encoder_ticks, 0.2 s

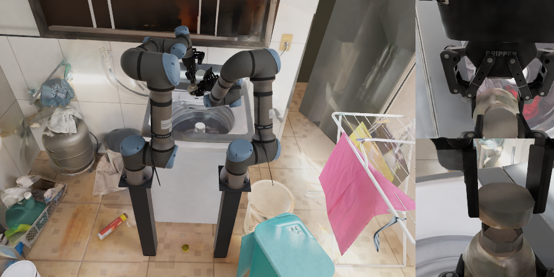R joints -72 -116 -122 15 135 -41, 557 -9 1014, 28 83 -48, 96 -25 12, 62. L joints -97 -100 -94 -71 78 95, 549 -10 1093, 7 -22 -97, -97 21 -12, 35. Camera -937 -41 1996, 73 -4 -68, 0 -100 6
1229,727,665,2215,3581,1580,62,944,911,977,1245,2936,3127,35

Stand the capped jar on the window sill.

1229,727,665,2215,3581,1580,22,944,910,971,1252,2936,3126,0
